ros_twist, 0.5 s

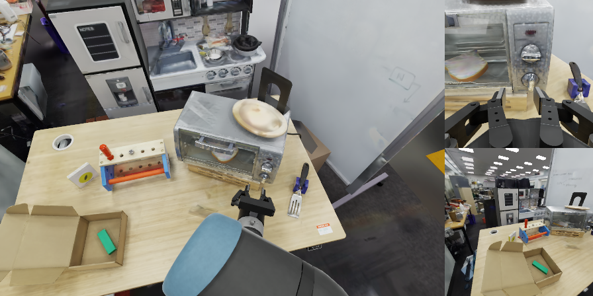R 422 -206 167, 74 -50 -46, -58 -82 -4, 38. Camera 162 11 914, 51 -20 -84, -35 -94 0

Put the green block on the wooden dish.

twist: {linear: {x: -0.021, y: 0.053, z: 0.043}, angular: {x: 0.11, y: 0.25, z: 0.11}}
gripper: {position: 0.046}
